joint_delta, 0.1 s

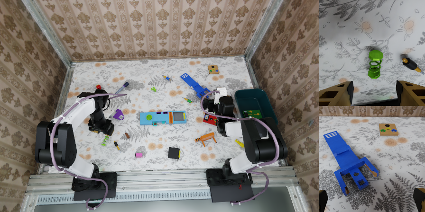R joints 2 89 22 42 3 1, 383 -286 89, 90 0 -43, 1 -100 2, 93. L joints -12 90 58 -67 -2 8, 216 276 73, -17 6 -98, -28 -96 -1, 47. Camera -138 -9 939, 49 1 -87, -3 -100 -2

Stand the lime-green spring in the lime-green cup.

L497492447598498525499
